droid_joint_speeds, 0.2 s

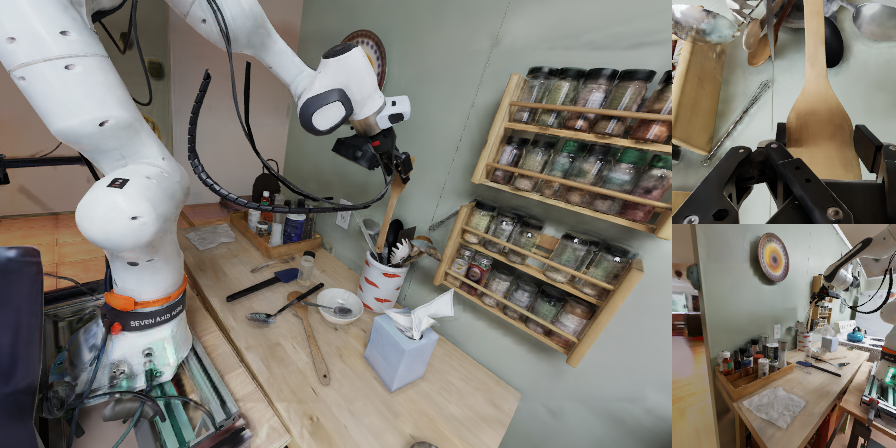R joints -29 -27 18 -146 32 167 -24, 550 -124 443, 72 -15 -68, 22 98 2, 60. Camera -102 -513 568, 70 61 -37, 70 -68 20

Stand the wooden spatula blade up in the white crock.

[0.21, 0.22, -0.09, -0.14, 0.16, 0.37, -0.16, 0.77]
